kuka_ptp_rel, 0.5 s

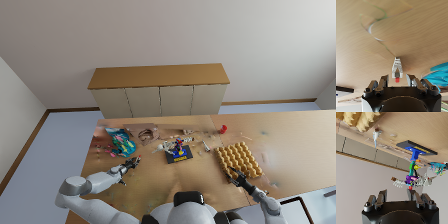R joints 64 -50 -112 111 -139 -22 44, 347 -338 214, 78 61 -12, -62 74 -26, 47. L joints -33 -27 120 -90 90 20 -4, 541 314 21, 69 -40 -61, 50 87 -1, 41. Camera -54 53 1290, 66 -1 -75, -4 -100 -2

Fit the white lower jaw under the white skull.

R: GRIP(47.4)
L: PTP_REL {A1 1.70, A2 -1.88, A3 -0.84, A4 1.66, A5 -1.23, A6 0.63, A7 -0.03}
L: GRIP(40.3)
